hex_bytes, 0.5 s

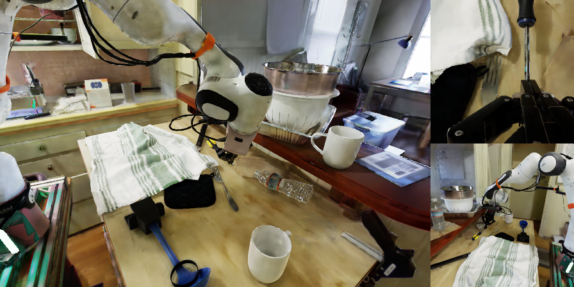R 70 407 659, -10 88 47, 88 -14 45, 5. Camera 489, 2 46 89, 100 -4 0

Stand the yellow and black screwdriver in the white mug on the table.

5086D32987FE3496E0FF3
